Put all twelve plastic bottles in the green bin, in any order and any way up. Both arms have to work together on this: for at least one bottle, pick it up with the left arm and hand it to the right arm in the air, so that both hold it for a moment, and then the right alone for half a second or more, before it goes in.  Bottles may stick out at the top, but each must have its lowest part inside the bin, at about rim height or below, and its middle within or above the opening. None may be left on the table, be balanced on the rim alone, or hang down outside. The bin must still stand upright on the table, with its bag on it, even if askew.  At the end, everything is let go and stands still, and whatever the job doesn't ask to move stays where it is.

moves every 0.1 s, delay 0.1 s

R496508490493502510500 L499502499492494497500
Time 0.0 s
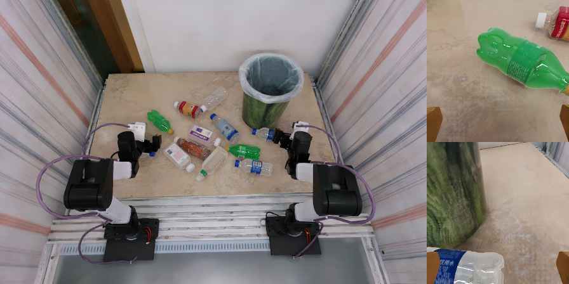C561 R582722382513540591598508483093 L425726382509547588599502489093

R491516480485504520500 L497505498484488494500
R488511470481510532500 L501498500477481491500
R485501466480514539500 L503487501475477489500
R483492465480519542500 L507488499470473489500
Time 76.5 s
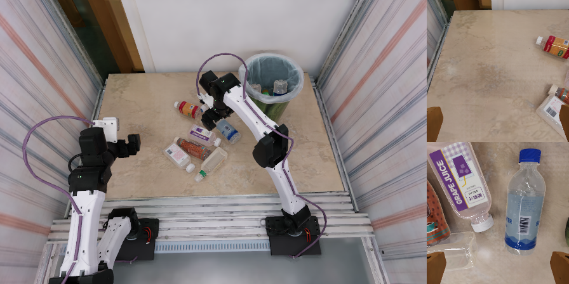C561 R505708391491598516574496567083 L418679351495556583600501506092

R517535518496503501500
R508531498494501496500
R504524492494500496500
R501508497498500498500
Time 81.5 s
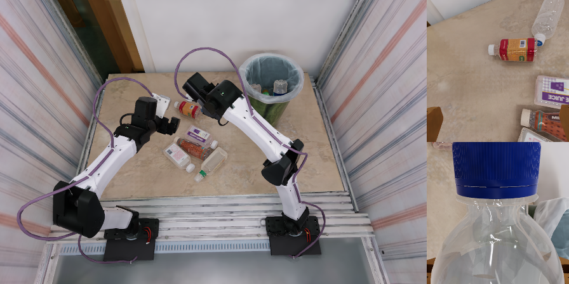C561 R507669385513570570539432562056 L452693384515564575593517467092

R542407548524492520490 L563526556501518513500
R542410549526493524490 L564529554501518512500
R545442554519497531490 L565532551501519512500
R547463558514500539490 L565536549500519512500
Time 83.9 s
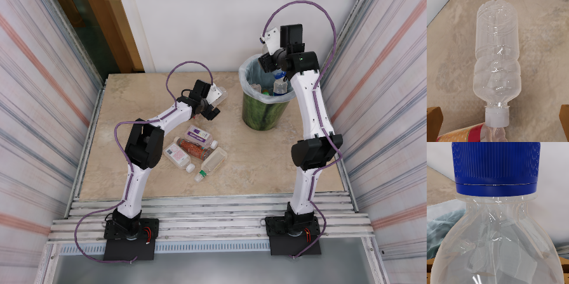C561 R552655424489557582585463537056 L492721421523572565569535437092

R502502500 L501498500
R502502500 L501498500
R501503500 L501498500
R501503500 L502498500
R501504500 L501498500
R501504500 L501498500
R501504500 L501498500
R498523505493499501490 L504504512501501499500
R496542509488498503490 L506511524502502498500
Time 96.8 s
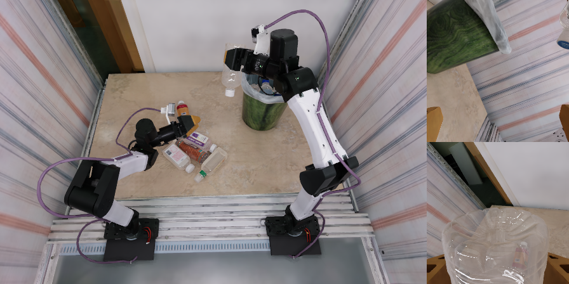C561 R517631398437529572575543549060 L480685369591501542518409463092

R596537551504526445490 L433517501503472535500
R596548555500528447490 L431515499502472536500
R586573555493526451490 L426511495502472539500
R577589555488525456490 L421501492504472542500
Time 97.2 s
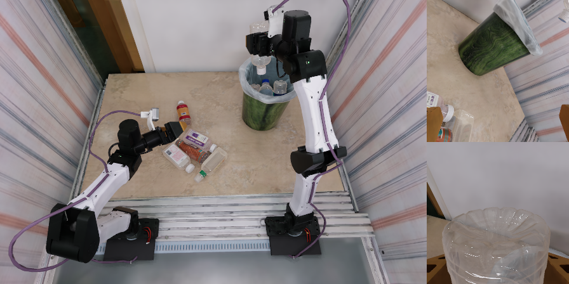C561 R538628415470532590594498533060 L464686364577524560551421466092

R552582534485516470490 L414497486504472547500
R530563517486509482490 L409499479502471550500
R521540503489506490490 L406501476499471552500
R519525498492505493490 L406500474497471553500
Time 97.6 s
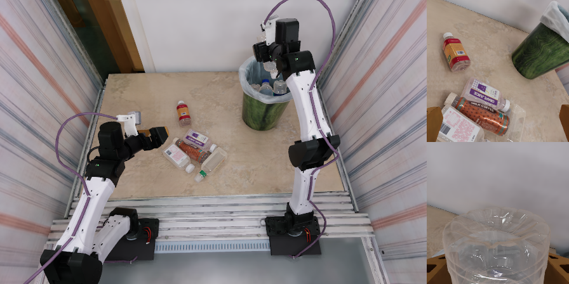C561 R547645427489543590594476523060 L444682358547545576584449478092

R521525497491506494490 L411495476497473550500
R521527496490505494490 L416490477498475546500
R521528495490505494490 L439490490501482532500
R520528495490505494490 L461491503504489518500
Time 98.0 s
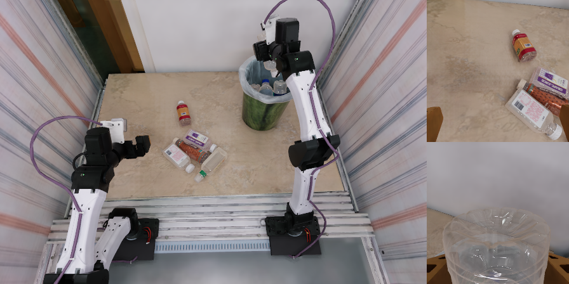C561 R547645427490542590594475522060 L425682350509559580599489498092

R517525495490505495490 L477489508505493510500
R515513493494504496490 L482488508506493507500
R510507493495502498490 L483487508506493506500
R505505494496501499490 L483486507506493505500
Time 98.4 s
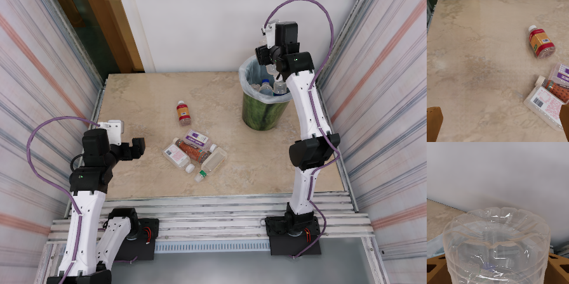C561 R551651428495548588594472520060 L421682349502560580600497500092

R501501495 L483486507506493505500
R499498496 L484486507506493504500
R499495498 L486487507506494504500
R499493499 L490488506506496503500
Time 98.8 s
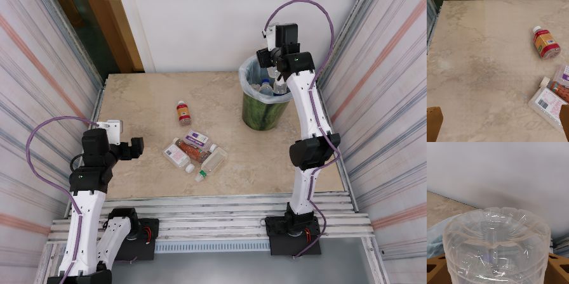C561 R552653426497552586594472521060 L420682350498559581600499503092

R499493500 L494490505505498502500
R499493500 L497492503503499501500
R499495500 L499495501
R499498500 L501497500
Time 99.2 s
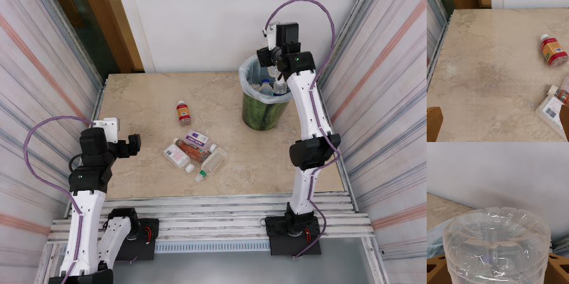C561 R552652426496550586594472520060 L418679351495556583600501506092

L501498500
hold
hold
hold
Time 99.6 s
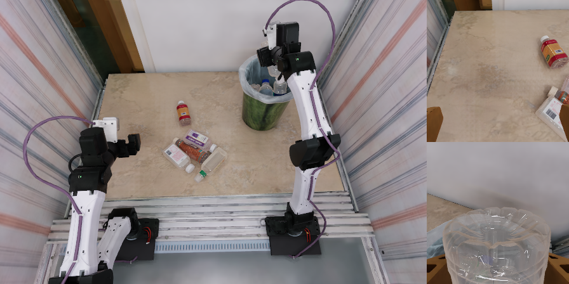C561 R552651426496550586594472520060 L417679351494555583600502506092

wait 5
R502528495490501502490
R506556490479503504490
R511582487470505506490
R515598486464507508490
R515595491467507507490
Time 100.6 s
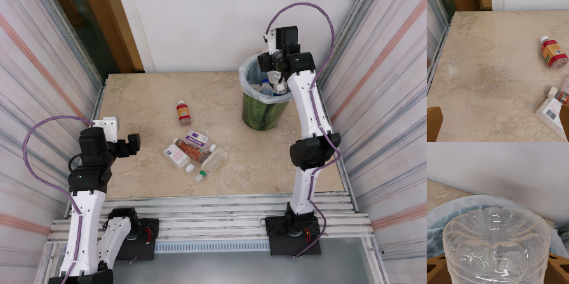C561 R554660424498561579595477520060 L417679351494555583600502506092

R512591495470506506490
R508575497476504504490
R507560497481503503490
R506546494485502502518
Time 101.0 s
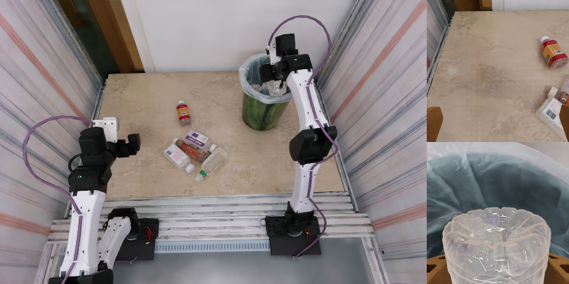C561 R558679425498576565597486519060 L417679351494555583600502506092

R505538493487502501518
R504535492488502501516
R502531494489501501500
R501530495490501501500
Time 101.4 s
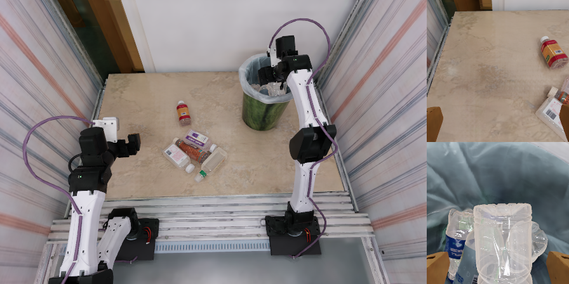C561 R559681424499578563598487518077 L417679351494555583600502506092

R501529496491501501500
R502517504497501498500
R503502510503500496500
R503493511506500496500
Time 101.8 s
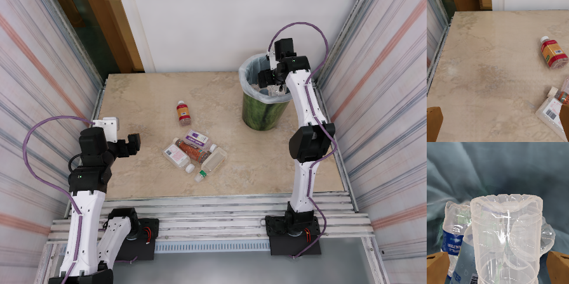C561 R560686423499581558598488518077 L417679351494555583600502506092

R502489509506499497500
R502489509506500497500
R502490508506500497500
R502490508506500497500
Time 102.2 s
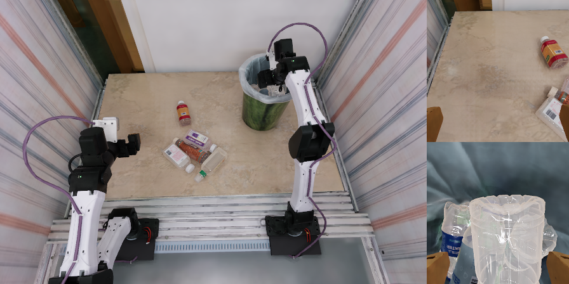C561 R560687424499581559598488518077 L417679351494555583600502506092

R502490508506500497500
R502491506505500497500
R501493504503499498500
R501495502
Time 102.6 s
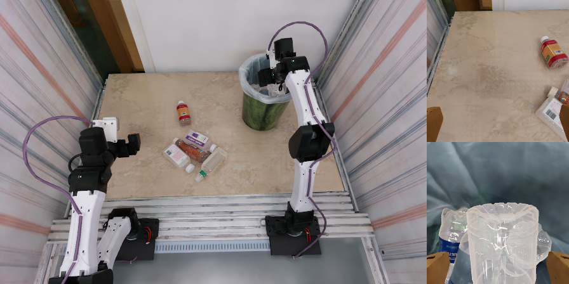C561 R560685425501579561597486517077 L417679351494555583600502506092

R500496500
R499496500
R499497500
R500497500
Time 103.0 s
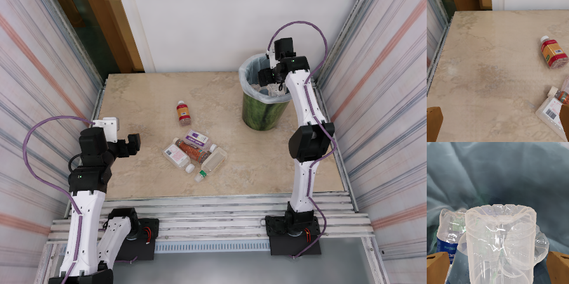C561 R560685426501579562597485518077 L417679351494555583600502506092

R500497500
R500496500
R499497500
R499497500
R499497500
R500497500
R500498500
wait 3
R497481485500504503500
R494461471501508506500
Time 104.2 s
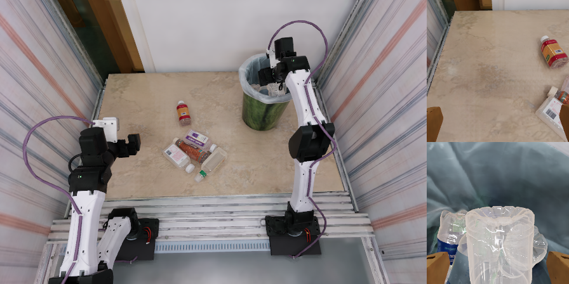C561 R560684426501578562597485518077 L417679351494555583600502506092

R494443453501514509500
R494431438502518510500
R492430425502521512512
R492438419500523512512
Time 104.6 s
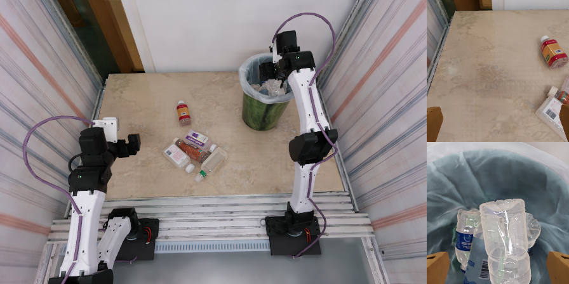C561 R558669417501575566599492507079 L417679351494555583600502506092

R486465417495523511506
R480488418490523510500
R472518418483521508500
R468535422480520507500
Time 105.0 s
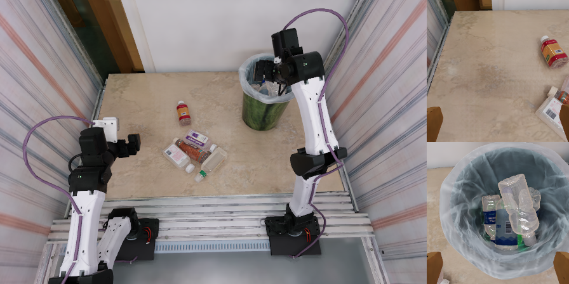C561 R549653394502574567600505491088 L417679351494555583600502506092

R467551428478519506500
R467556435478519507500
R464558442479519509500
R459558447480519511500
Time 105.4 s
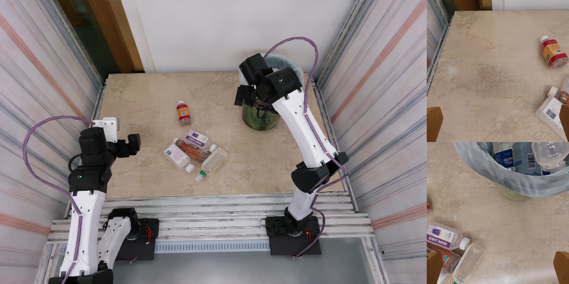C561 R534667374503587550597509479088 L417679351494555583600502506092

R451558451482517514500
R442557455485515516500
R443563455482514514500
R447569454478513511500
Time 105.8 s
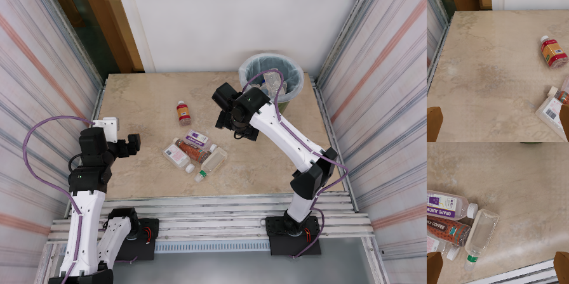C561 R517686359500594533594512467088 L417679351494555583600502506092

R461563467471513511500
R472560479466512512500
R482542508466510520500
R490526530469508526500
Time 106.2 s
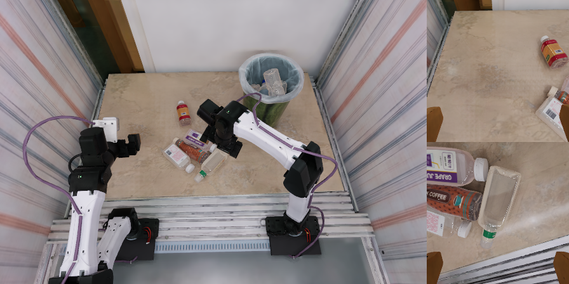C561 R504703352488599511588516455088 L417679351494555583600502506092

R500521540476508525500
R502522540483506522500
R509532505483504509500
R513541477480504497500
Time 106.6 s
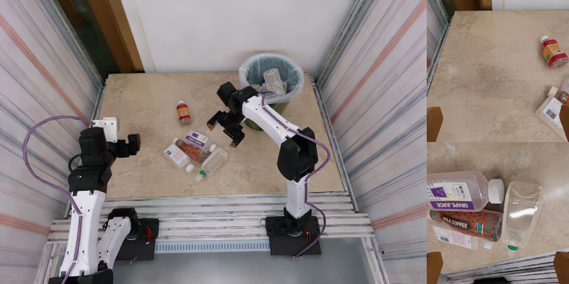C561 R508710369468595498576525439088 L417679351494555583600502506092

R510534468482501494500
R507524472485501495500
R504515479489501497500
R503514480489501497500
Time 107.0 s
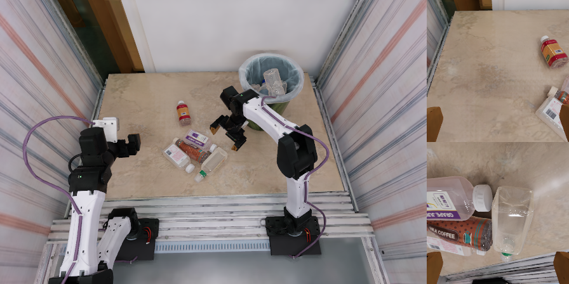C561 R510716367468595492575520437088 L417679351494555583600502506092

R503513480489501497500
R503512481490501497500
R503511483490501497500
R504509486492501497500
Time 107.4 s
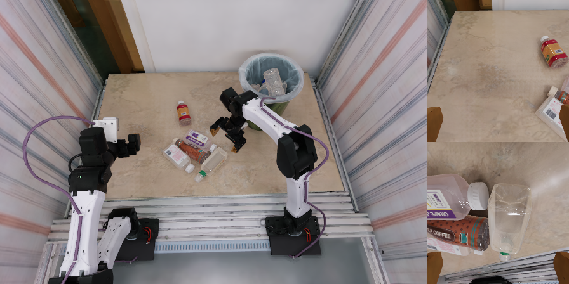C561 R510718365469594489575518436088 L417679351494555583600502506092

R504506490494500498500
R503503493496500498500
R502500496
hold
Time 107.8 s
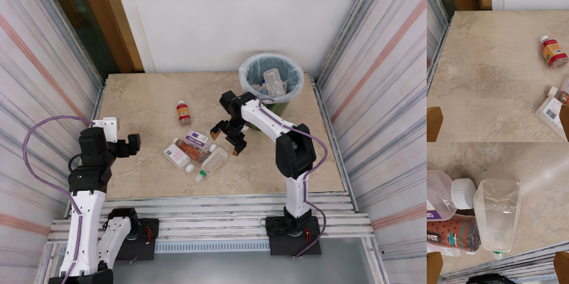C561 R511719363470594484575512435088 L417679351494555583600502506092

hold
R499498502
R499499502
R499498503
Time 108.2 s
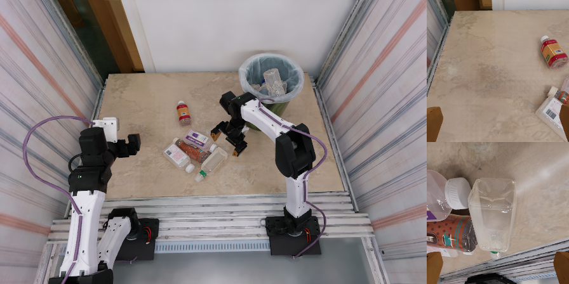C561 R511720362471594482575511435088 L417679351494555583600502506092

R499498503
R499498503
R499498503
R499498502
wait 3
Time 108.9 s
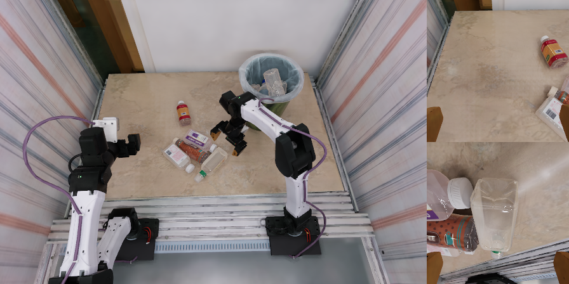C561 R511719362471594483575511435088 L417679351494555583600502506092

R494508509512504495500
R489517517524508490500
R481538509523507489500
R476547502520506492500
R479541503514505497500
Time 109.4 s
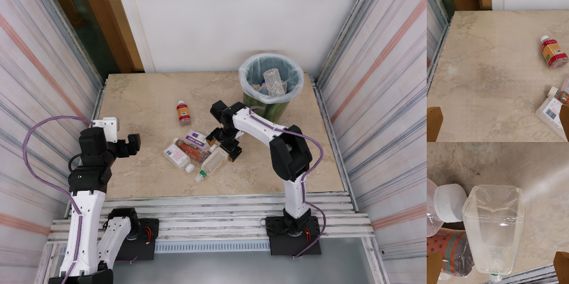C561 R506729359481598491576509436088 L417679351494555583600502506092

R484538503509504499500
R490534503506503499500
R496534498503502497500
R499523498503501498460
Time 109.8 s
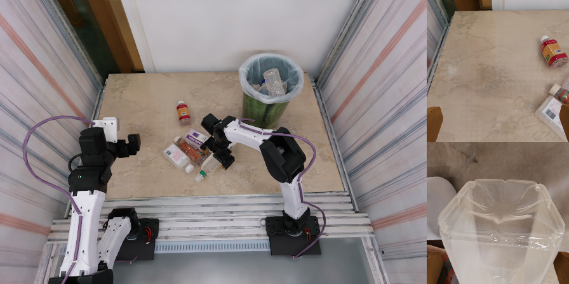C561 R501740356483598496576510435088 L417679351494555583600502506092

R500513502504501499460
R502507506504502499460
R503506507504502499460
R502506507504502499460
